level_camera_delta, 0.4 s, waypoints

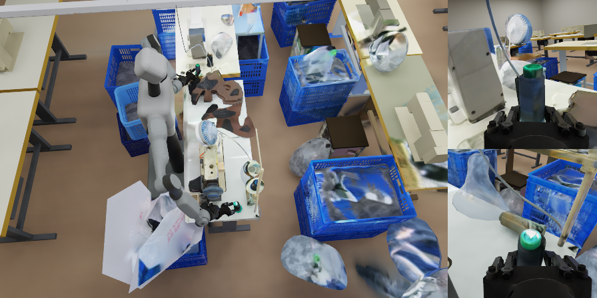R 60 2074 625, 70 57 43, 59 -14 -79, 43. L -232 1994 1743, 56 22 80, 80 13 -59, 39. Camera 2148, -1 89 45, 100 1 0

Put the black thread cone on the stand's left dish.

R500479503500500501457 L453539578497474502461
